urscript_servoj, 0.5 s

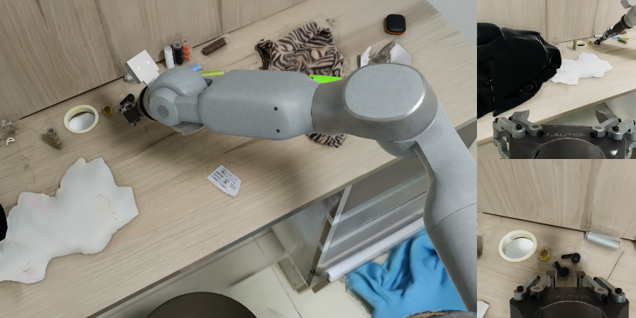R joints 28 78 -85 52 124 -23 24, 783 -27 25, 62 15 -77, 23 -97 0, 26. L joints 138 -49 -111 -122 -58 29 47, 296 440 204, 74 -33 -59, -40 -92 2, 101. Camera 85 102 977, 44 -24 -87, -48 -88 0
servoj([0.4924, 1.3597, -1.4752, 0.9110, 2.1556, -0.4066, 0.4215]) # right
rq_move(188) # right
servoj([2.4106, -0.8525, -1.9431, -2.1309, -1.0182, 0.5088, 0.8125]) # left
rq_move(0) # left

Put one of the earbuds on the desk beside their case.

servoj([0.4763, 1.3765, -1.4796, 0.8809, 2.1477, -0.4008, 0.4067]) # right
rq_move(187) # right
